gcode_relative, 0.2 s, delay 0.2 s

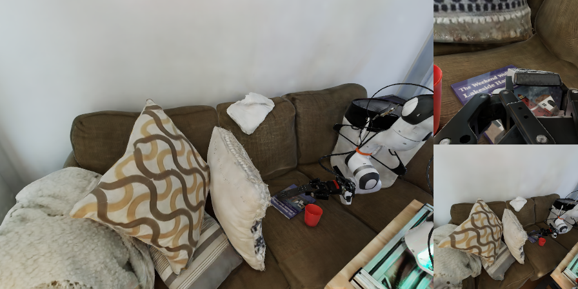R 464 -119 89, 54 81 -24, 83 -56 0, 46. Camera 63 743 873, 69 -47 -55, -52 -85 7

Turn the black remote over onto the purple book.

G91 G1 X-1.7 Y-2.9 Z-9.8 A-1.8 B1.2 C-0.2 S5.4
